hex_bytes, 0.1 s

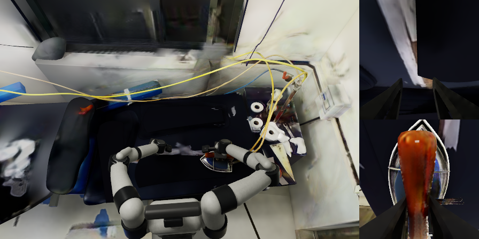R 211 1263 480, 1 100 -4, 6 4 100, 32. L -214 1321 538, -33 94 2, -4 1 -100, 44. Camera 1386, -2 86 51, 100 2 0

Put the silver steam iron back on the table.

76185B80480C81785FFFF800800800800800800824
